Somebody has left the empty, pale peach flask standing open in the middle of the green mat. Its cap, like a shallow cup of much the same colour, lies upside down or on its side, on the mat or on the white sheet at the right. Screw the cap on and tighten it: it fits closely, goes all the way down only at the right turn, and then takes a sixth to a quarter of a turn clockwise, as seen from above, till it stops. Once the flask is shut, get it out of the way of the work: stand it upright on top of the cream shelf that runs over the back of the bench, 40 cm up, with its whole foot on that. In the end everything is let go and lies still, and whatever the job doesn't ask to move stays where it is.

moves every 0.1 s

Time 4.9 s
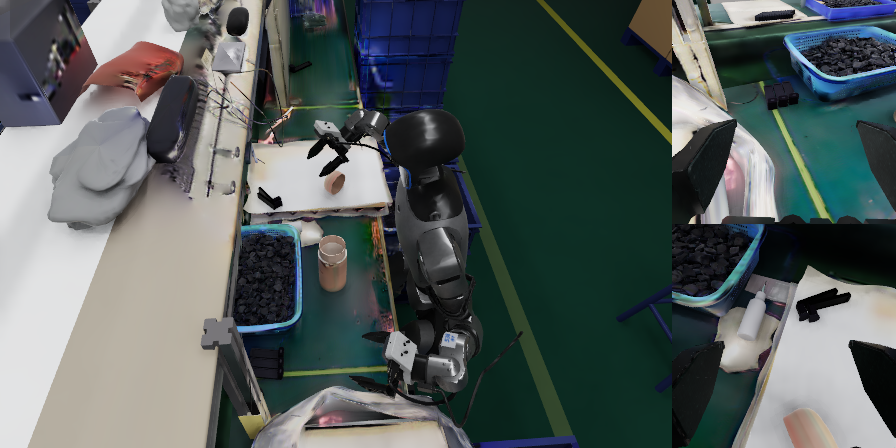C548 R485698472427558465459504591082e549693482 L510702338410529532532497595082e570711356

R501503511498504493500
R502506523495508487500
R502508531493511482500
R503509532492512481500
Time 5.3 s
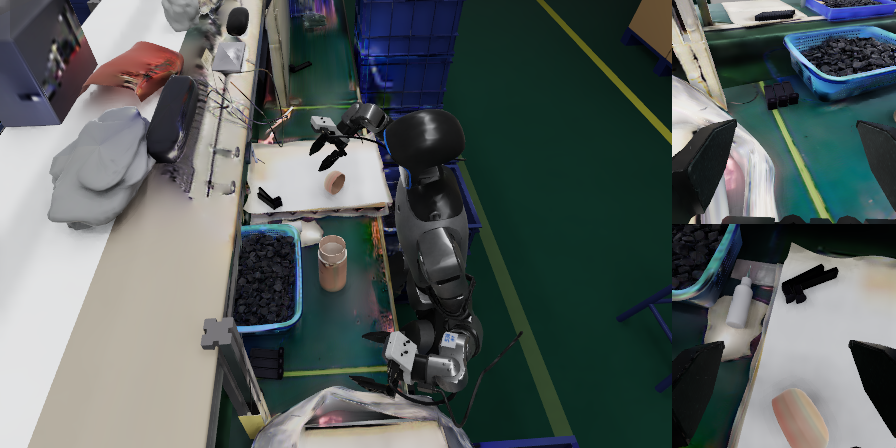C548 R486700479432566468467511594082e548689484 L510702338410529532532497595082e570711356

R503510532491513481500
R504511533491513481500
R504510532492513481500
R503509532493512481500
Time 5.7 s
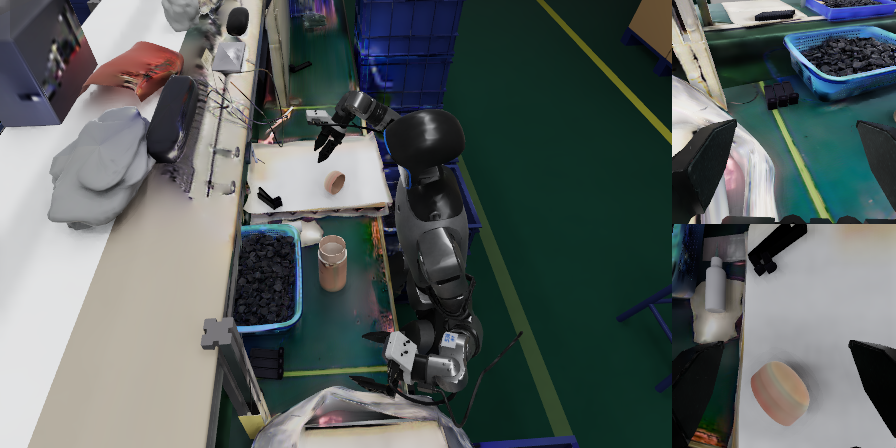C548 R487703491446579470488527595082e544678487 L510702338410529532532497595082e570711356

R505509527493513481500
R507512524492513480500
R510512515492513479500
R512511510493513479500
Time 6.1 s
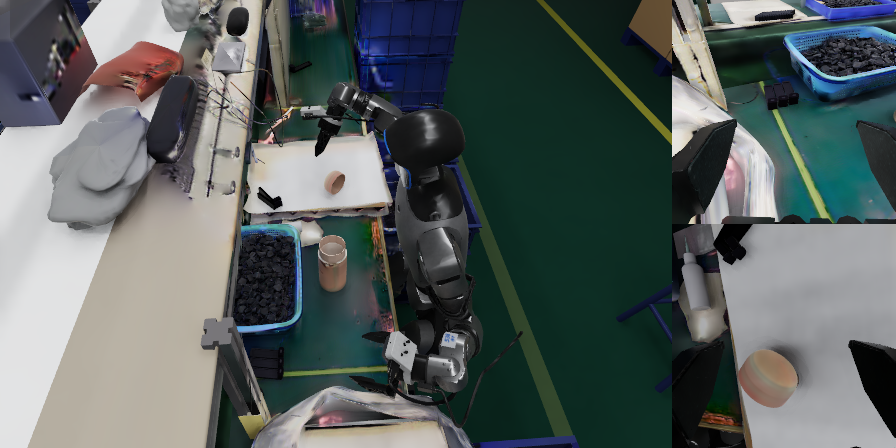C548 R487705498460586470507536593082e536668487 L510702338410529532532497595082e570711356

R517513503494513478500
R519512500495513477500e484486494
R521513497496514476500e485489494
R520510494495514478500
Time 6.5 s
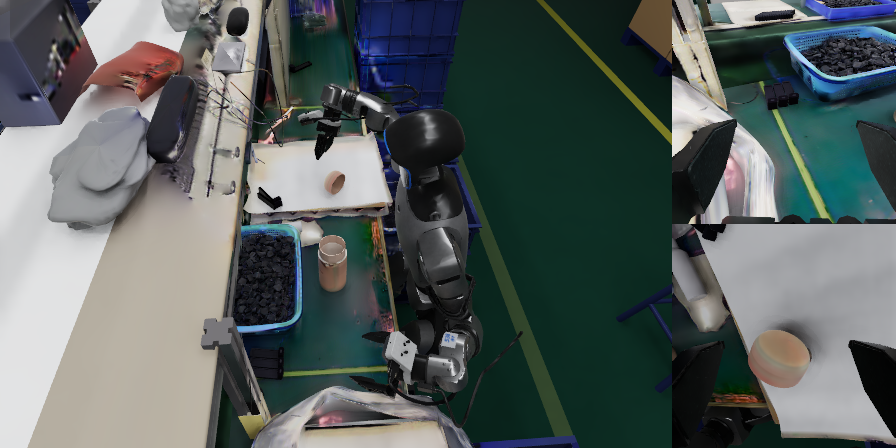C548 R491708496477592467528538588082e529664485 L510702338410529532532497595082e570711356

R522513493495514477500
R518510493496512480500
R516508498499510484500
R515507497498509486500
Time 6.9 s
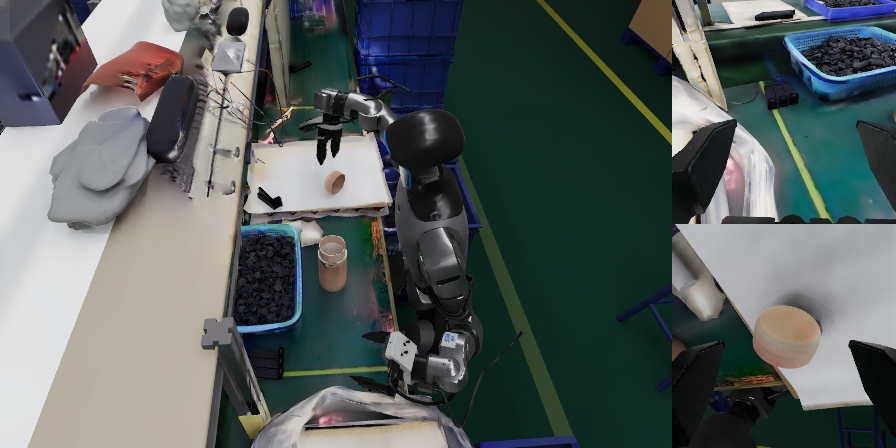C548 R496711493492593465544535583082e523662482 L510702338410529532532497595082e570711356

R513507497498508488500
R511506498499508488500
R510504499499508491500
R508503498499507491500
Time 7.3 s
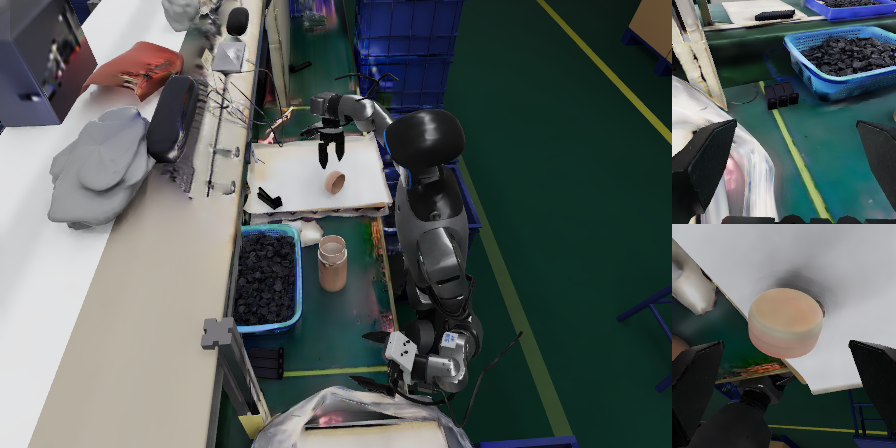C548 R498712491501593463552531579082e520661480 L510702338410529532532497595082e570711356

R508503498499507491500
R506502500500506493500
R503500503501504497500
R501499504
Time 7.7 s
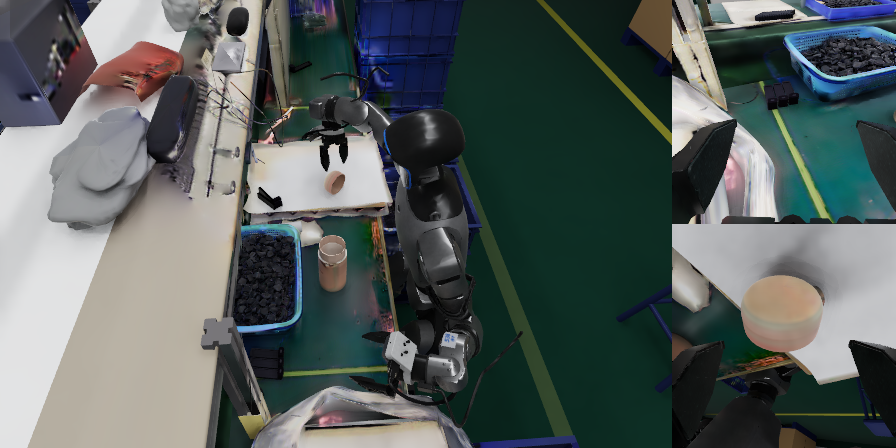C548 R501713490506592461559528575082e517662479 L510702338410529532532497595082e570711356

R499498503
R498498502
R498498502
R499499502
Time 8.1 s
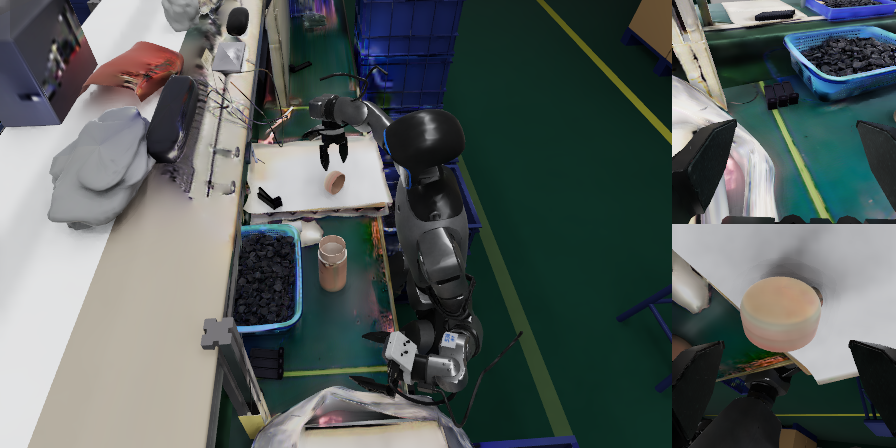C548 R501713490506592462560528575082e517661479 L510702338410529532532497595082e570711356

hold
hold
hold
hold
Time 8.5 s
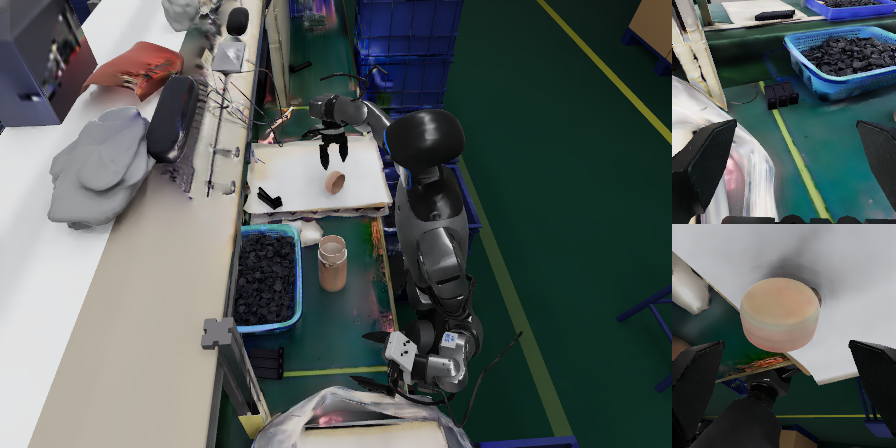C548 R501713491505592462560528575082e517662478 L510702338410529532532497595082e570711356

R498511494
R496519490501500499500
R495518489
R496516490
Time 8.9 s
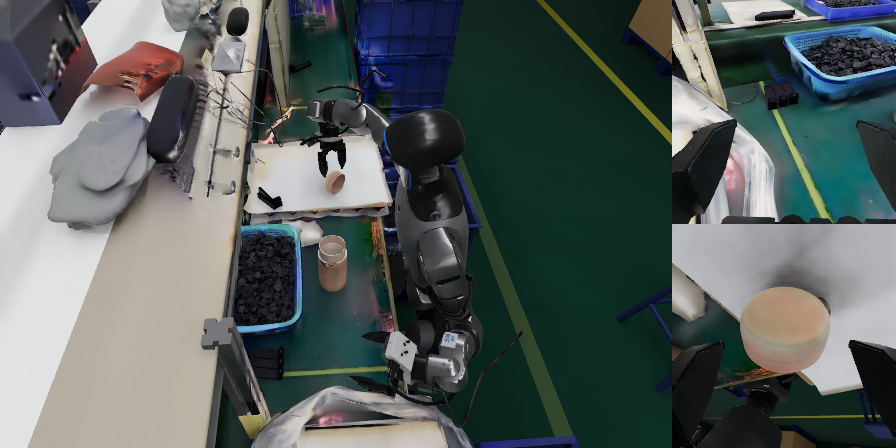C548 R500718488507593463560526576082e516663478 L510702338410529532532497595082e570711356

R500515493
R498514491
R498509494
R498507495
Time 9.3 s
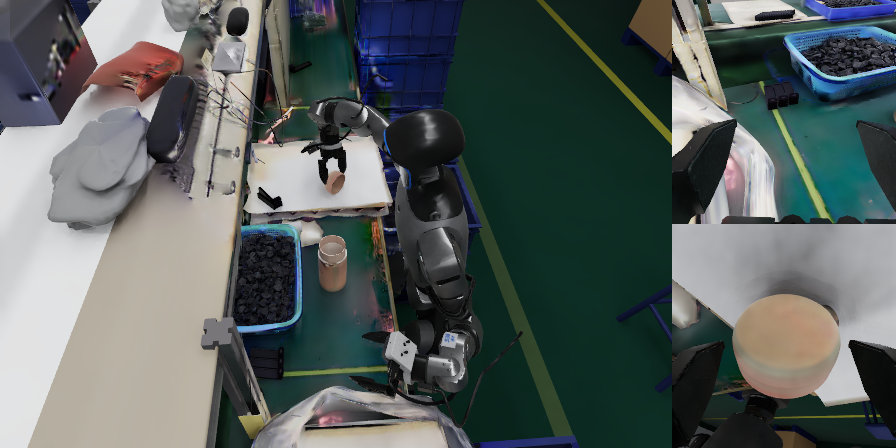C548 R500723486507593463560525576082e517665479 L510702338410529532532497595082e570711356

R499506496
R499507496
R500505497
R500506497
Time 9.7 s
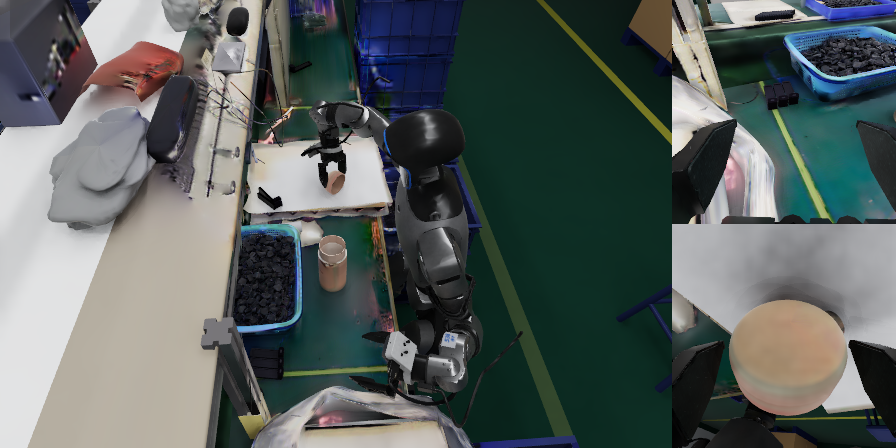C548 R500725485507593464560525576082e518666479 L510702338410529532532497595082e570711356

R499506496
R500504497
R500502497
R500500498500500500460
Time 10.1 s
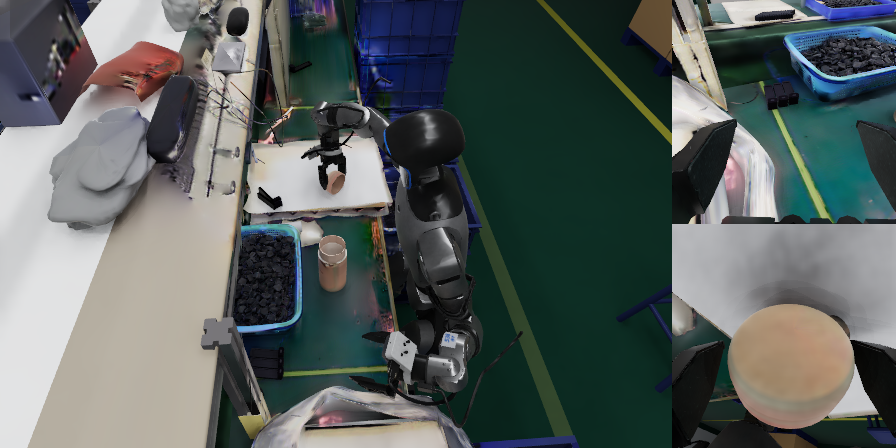C548 R500727485506593463560526576082e518666480 L510702338410529532532497595082e570711356

R500500499500500500460
R500499499499500500460
R501500500499500500460
R502500501500500499460
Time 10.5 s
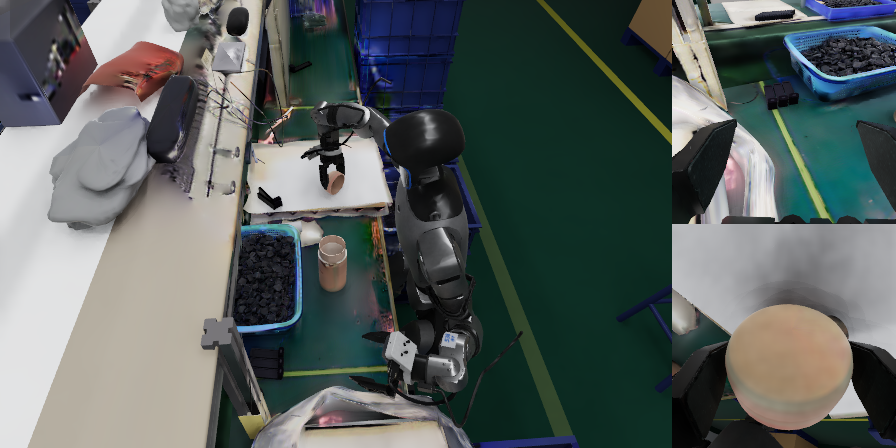C548 R499727484506593463560527576071e518666480 L510702338410529532532497595082e570711356

hold
hold
hold
hold
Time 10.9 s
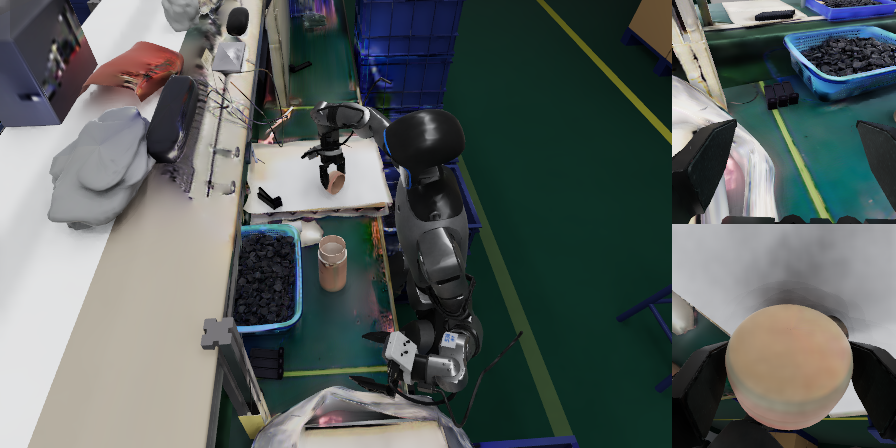C548 R500727484507593463560526576071e518666480 L510702338410529532532497595082e570711356

hold
hold
R498488502
R496475504
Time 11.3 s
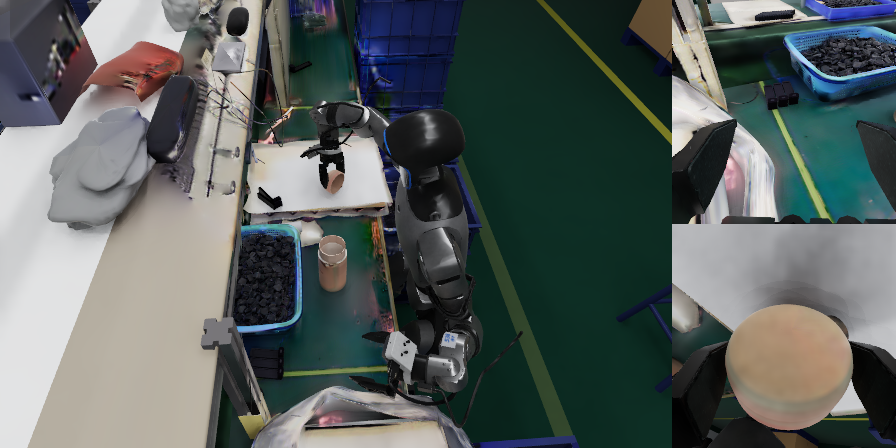C548 R498724484505592462560528575071e518665479 L510702338410529532532497595082e570711356

R496467507
R501467510502500497490
R507482509503500495490
R508493508503501496490
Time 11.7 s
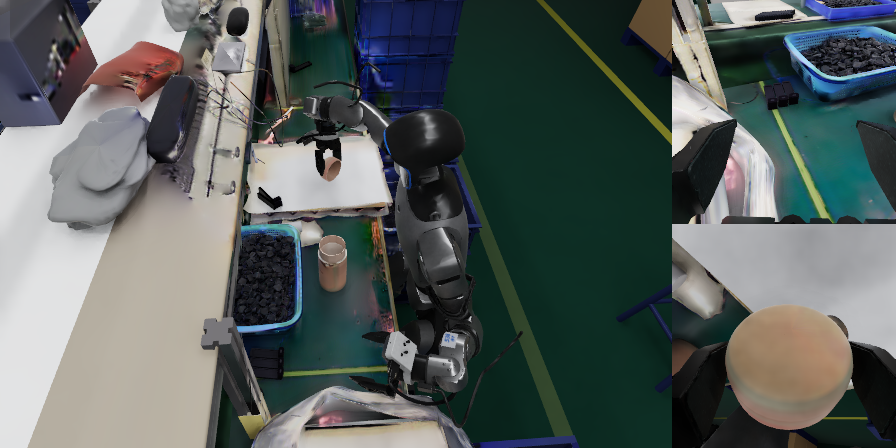C548 R497714486505593462560527576071e514660476 L510702338410529532532497595082e570711356

R505500504
R502500502
hold
hold
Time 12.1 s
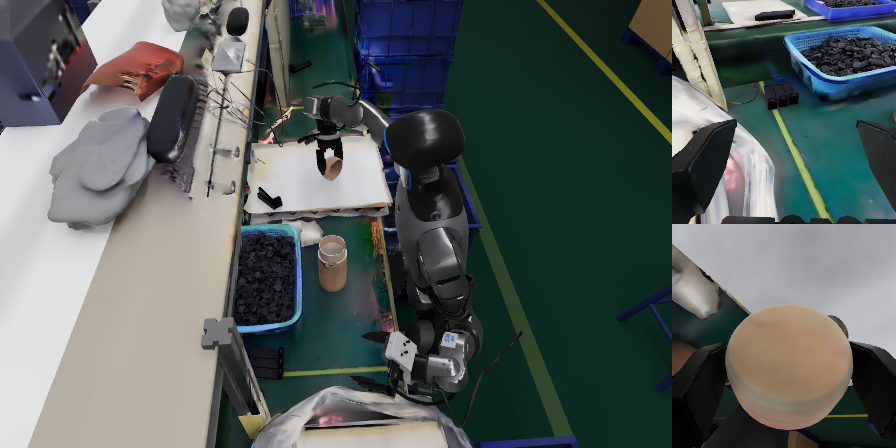C548 R498714486506593463560526575071e514660476 L510702338410529532532497595082e570711356

hold
hold
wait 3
L499500502500501500500e500500500
L495501506500504500500e498500499
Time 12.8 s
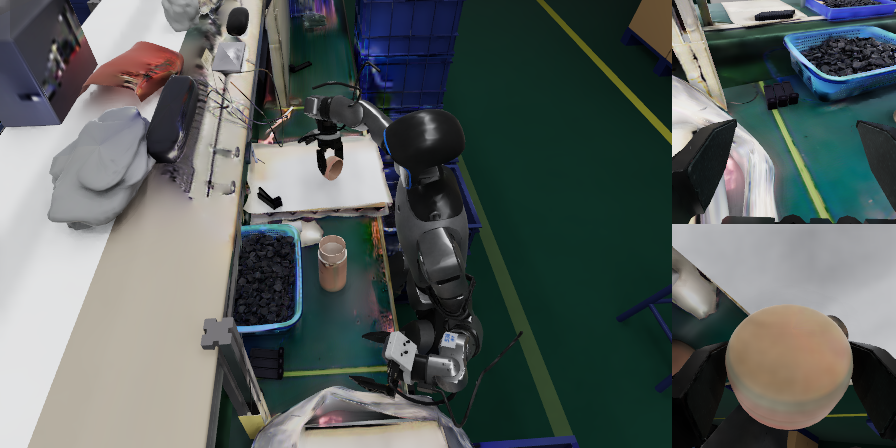C548 R498714486506593463560526575071e515660476 L510702338410529533533496594082e570711356

L489503514500509501500e497500498
L484504522499513502500e495501496
L480504531499518502500e493501496
L479503539500522503500e491501494
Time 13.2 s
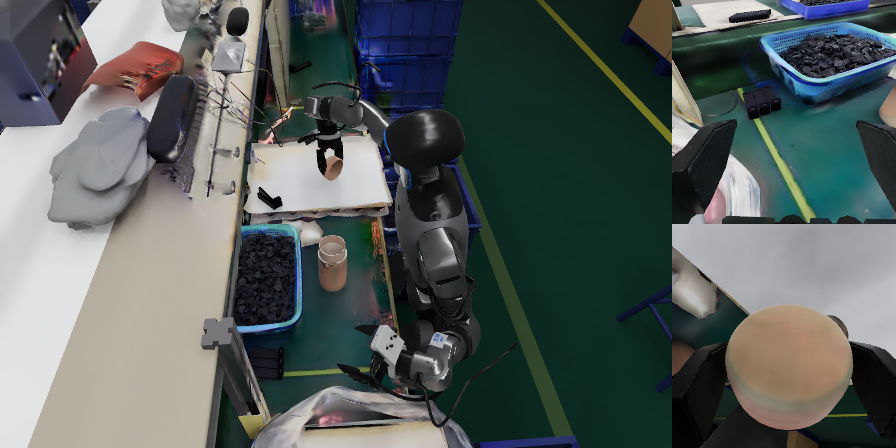C548 R498714486506593463560526575071e515660476 L506704344414528543544497590082e569712355

L479504545501524504500e491500494
L482504551502526505500e491501495
L485503556502527505500e490501494
L490502559503527505500e489501494
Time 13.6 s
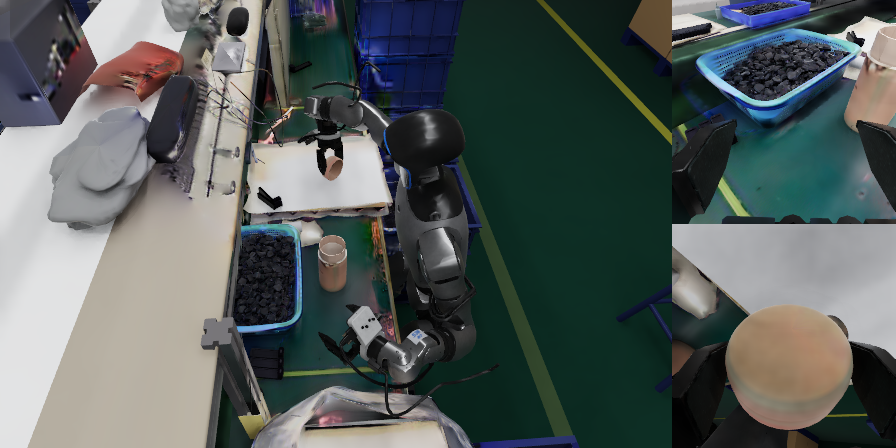C548 R498714486506593463560526575071e515660476 L498706362432524569571499571082e565712352

L495502559504527505500e490500495
L500501558505526505500e490500495
L505500555506525504500e490500496
L508499550506522503500e491500497
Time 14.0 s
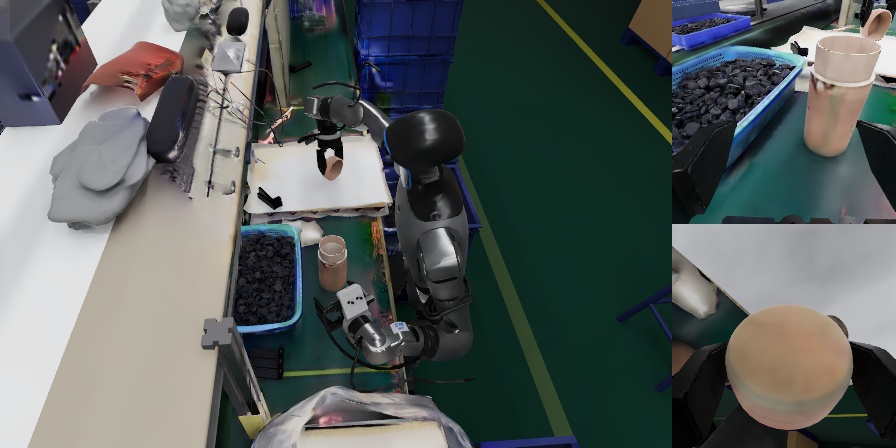C548 R498714486506593463560526575071e515660476 L498707379451519585587500550082e562712351

L510499543506519503500e492500497
L511498536505516502500e494500498
L510497528505512502500e495500499
L507497518504508502500e496500499
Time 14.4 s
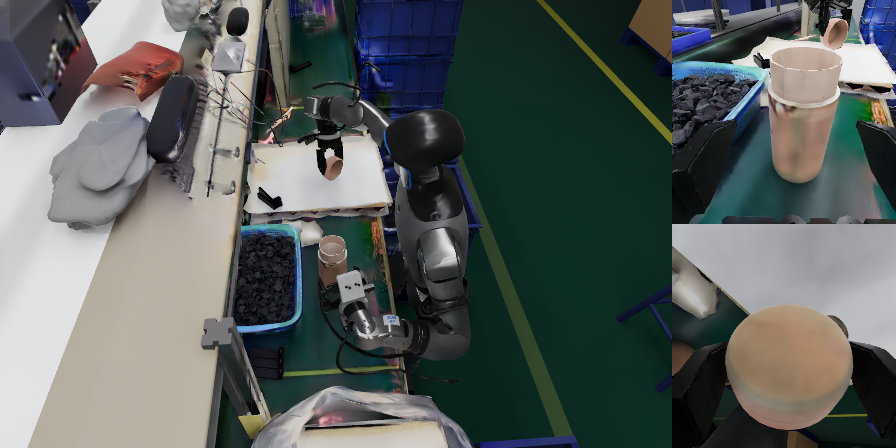C548 R498714486506593463560526575071e515660476 L501707392469513594595499532082e560712350

L504497510503505502500e498500499
L501497504
L500496502
L500496502
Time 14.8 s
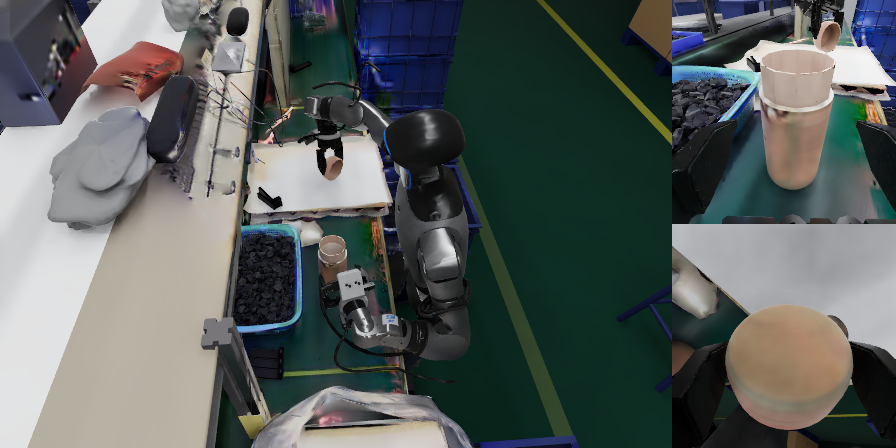C548 R498714486506593463560526575071e515660476 L502708394471512595596499529082e560712350

L500496502
L500496501
L501497501
L501498501
hold
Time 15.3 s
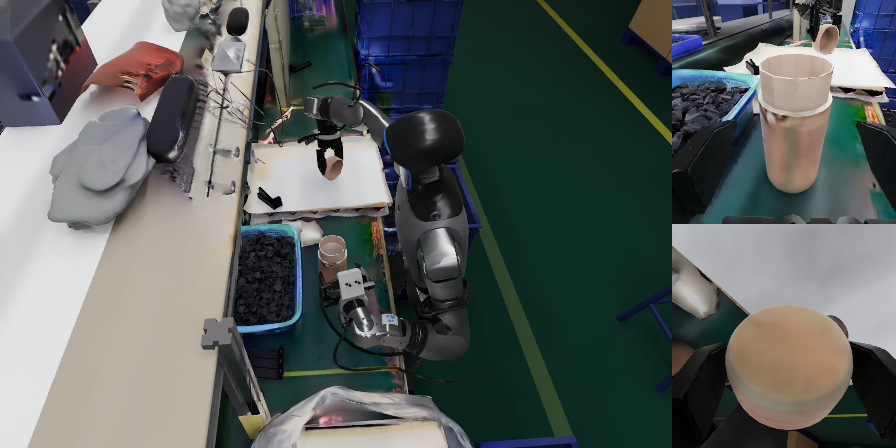C548 R498714486506593463560526575071e515659476 L502707394472511595596500528082e560712350

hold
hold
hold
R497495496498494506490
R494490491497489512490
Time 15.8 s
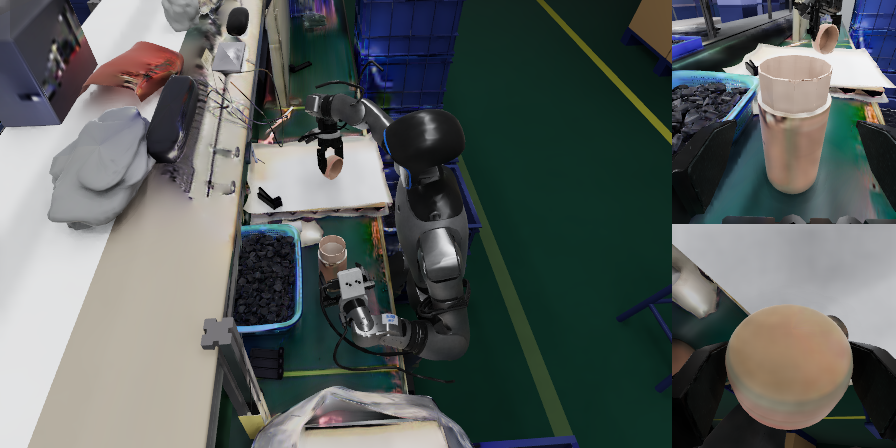C548 R498713487504593464558528577070e516658477 L502707394472511595596500528082e560712350

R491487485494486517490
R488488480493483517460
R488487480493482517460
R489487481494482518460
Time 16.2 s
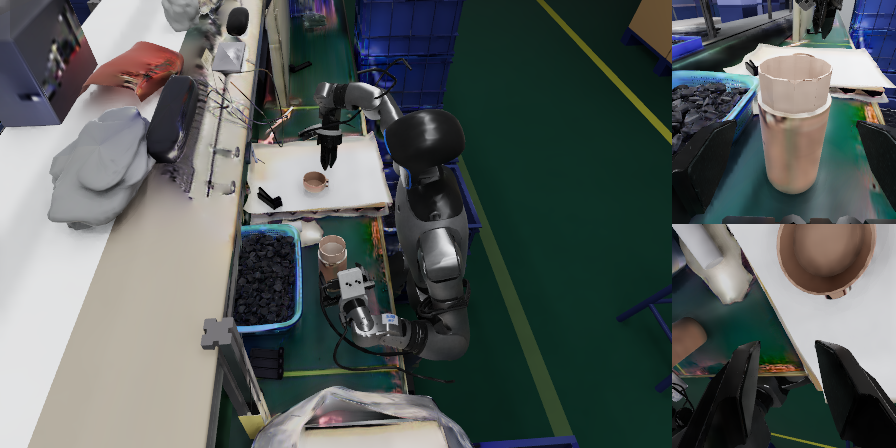C548 R495708482492590456537543582029e525653481 L502707394472511595596500528082e560712350

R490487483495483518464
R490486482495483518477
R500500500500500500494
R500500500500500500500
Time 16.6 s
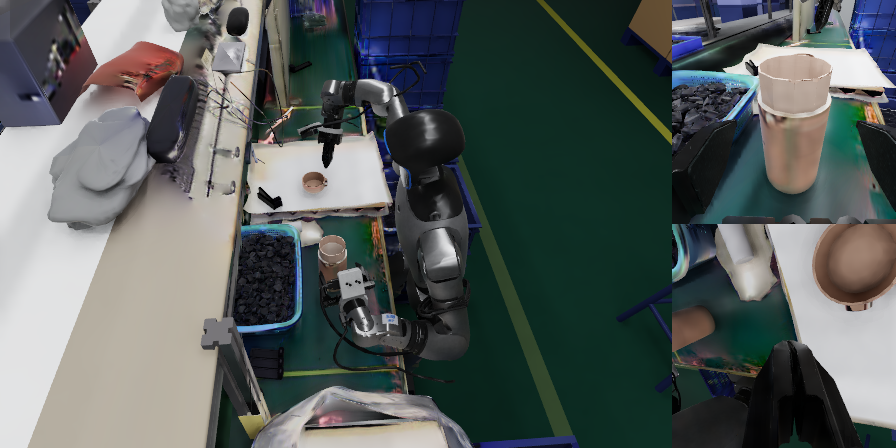C548 R494706480485586452521550584000e530651483 L502707394472511595596500528082e560712350

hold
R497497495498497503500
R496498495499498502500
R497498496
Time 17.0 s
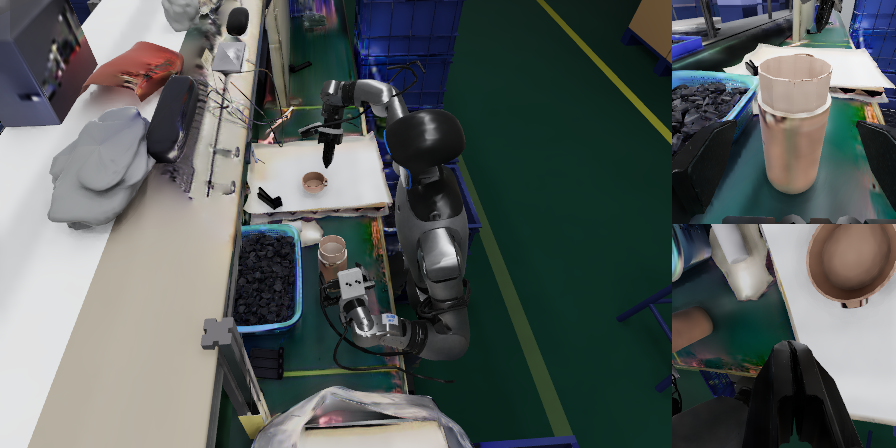C548 R494706481486587453524549584000e530652483 L502707394472511595596500528082e560712350

R497498497
R497498495
R498499496
R499499498
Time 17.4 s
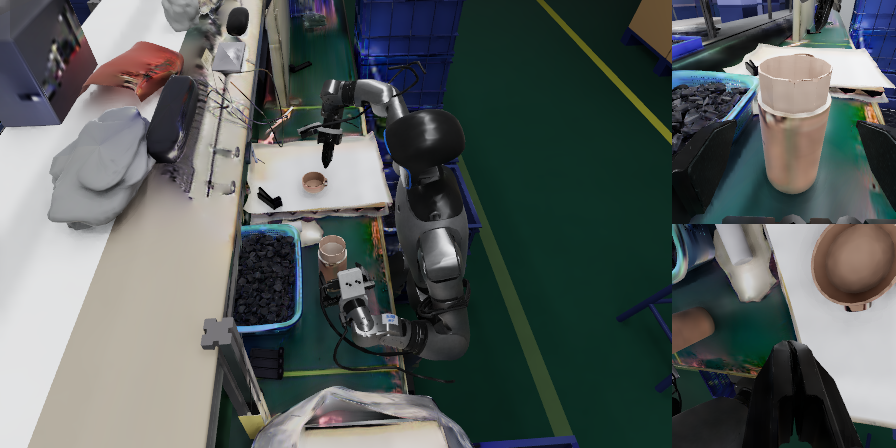C548 R494706480485587452522550584000e530651483 L502707394472511595596500528082e560712350

hold
hold
hold
hold
R497502503507495500540
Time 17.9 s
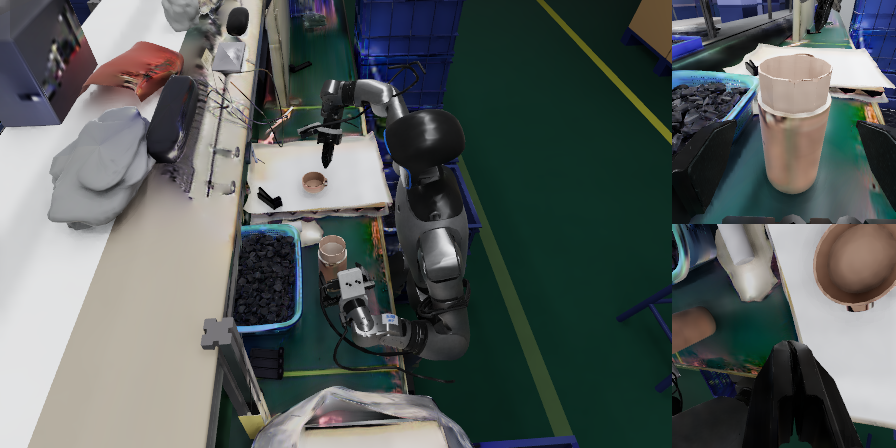C548 R494706480485587452522550584005e530651483 L502707394472511595596500528082e560712350

R493503504513491501540
R490504506517488502540
R489503505517487503540
R489504507518486501538
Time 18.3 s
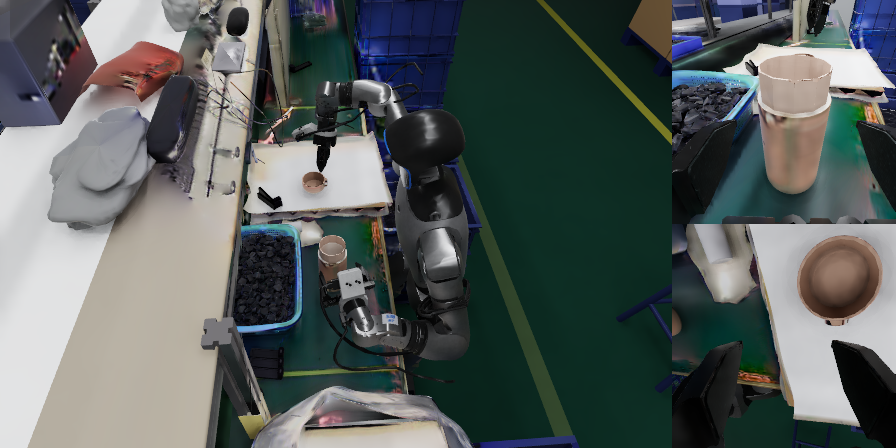C548 R491707481490594467510533594066e528651482 L502707394472511595596500528082e560712350

R488503507518486501523
R488504508517486499507
R488504508515487499500
R491503507511491499500
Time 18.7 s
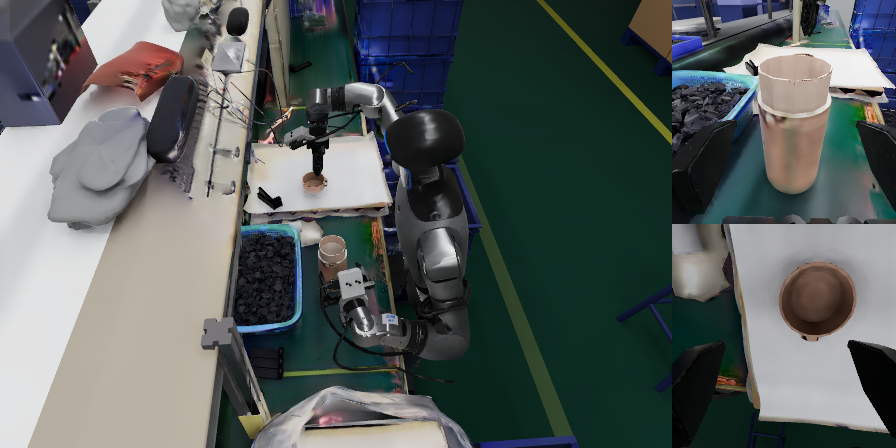C548 R487709483496599484494515599080e523651480 L502707394472511595596500528082e560712350

R493502507509494499500
R494502506508494498500
R493502507509494497500
R495501507507496498500
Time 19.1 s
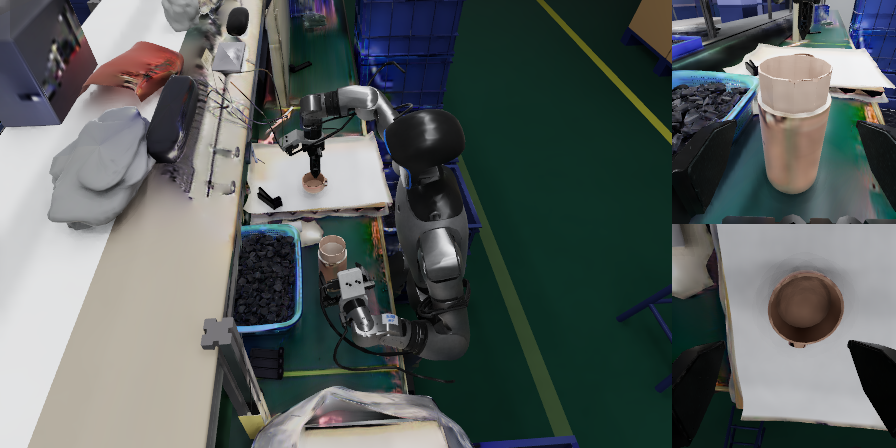C548 R485710484500600493486507599080e520651478 L502707394472511595596500528082e560712350

R495501507507496498500
R495502507507495498500
R496501506506496498500
R499500506503499499500
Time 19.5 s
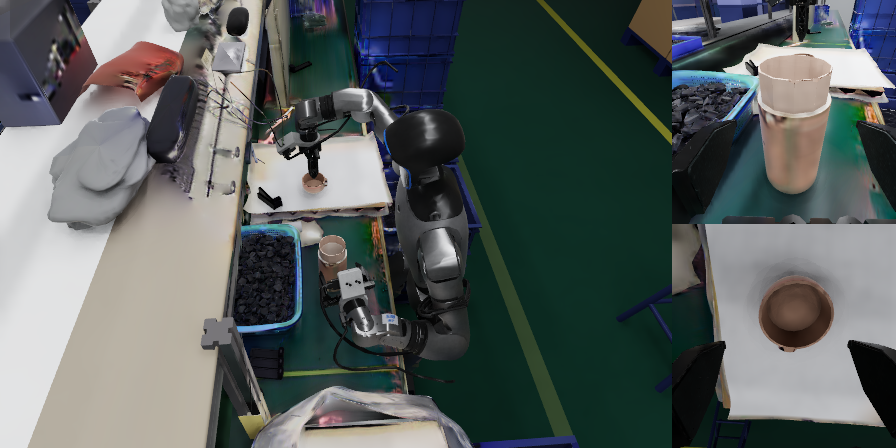C548 R483711485503600499481502598080e517652476 L502707394472511595596500528082e560712350

R500499505
R500499503
R500499503
R500499503
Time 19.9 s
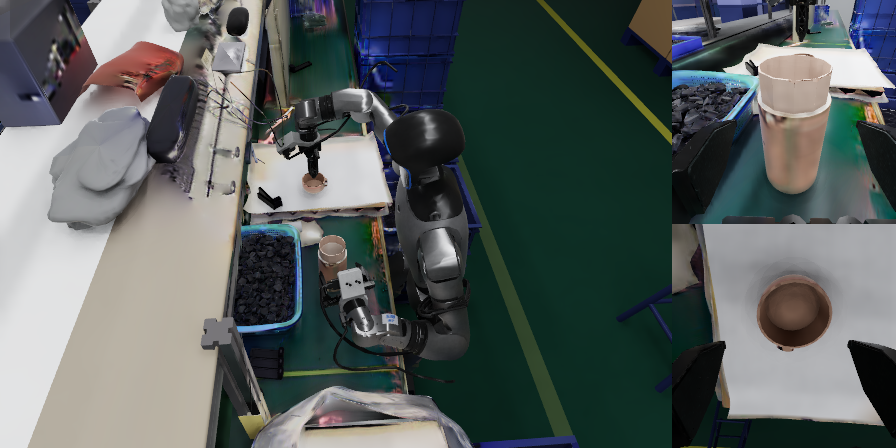C548 R484711486503600499481502598080e517652476 L502707394472511595596500528082e560712350

R500499503
R500499502
hold
hold
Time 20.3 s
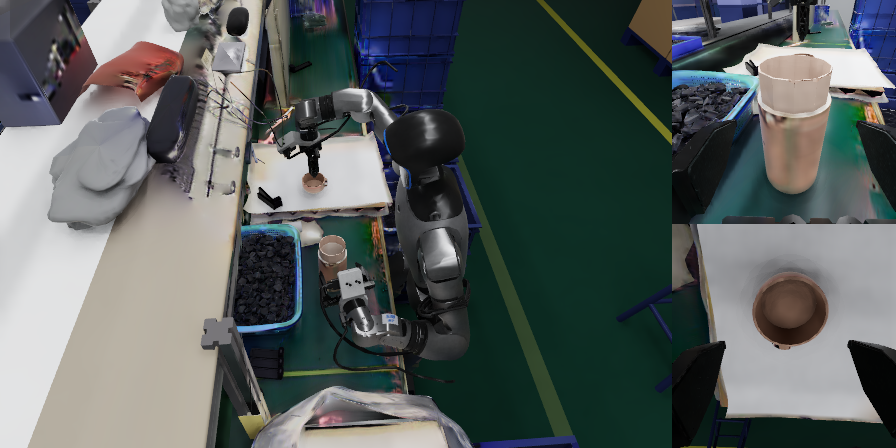C548 R484711487503600500482501598080e517652476 L502707394472511595596500528082e560712350

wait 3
R500514502500498503500
R501526504500497506500
R500524501499497505500
R496519496498498505500
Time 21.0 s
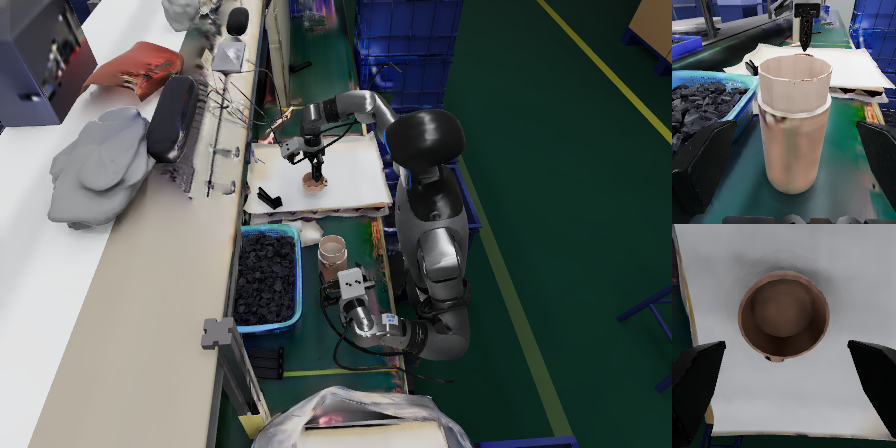C548 R485718489499600501479499598080e519654478 L502707394472511595596500528082e560712350

R495518497499499503500
R498520497
R497514498
R498511499
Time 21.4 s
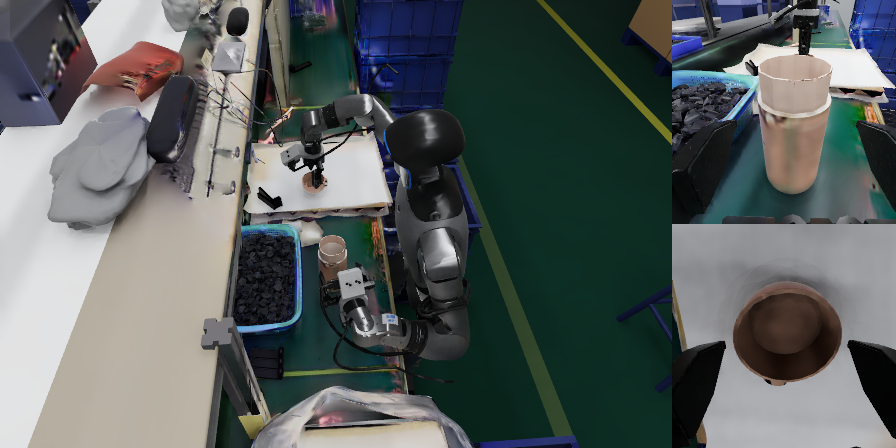C548 R484724488498600500478499598080e519657479 L502707394472511595596500528082e560712350

R498510499
R498510499
R498509499
R499509499
